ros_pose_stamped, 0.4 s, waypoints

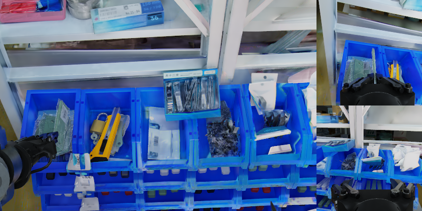R 531 -224 84, 95 12 -27, 13 -99 3, 89. L 686 246 108, 72 -23 -65, -7 -96 27, 6. Camera 138 56 968, 58 -2 -81, -4 -100 0
right_pose: {position: {x: 0.5310, y: -0.2239, z: 0.0839}, orientation: {x: -0.796, y: -0.063, z: -0.602, w: 0.026}}
right_gripper: {position: 0.0894}
left_pose: {position: {x: 0.6865, y: 0.2465, z: 0.1076}, orientation: {x: 0.908, y: 0.021, z: 0.395, w: 0.137}}
left_gripper: {position: 0.0065}

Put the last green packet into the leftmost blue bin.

left_pose: {position: {x: 0.6896, y: 0.2553, z: 0.0823}, orientation: {x: 0.907, y: 0.023, z: 0.399, w: 0.134}}
left_gripper: {position: 0.0000}
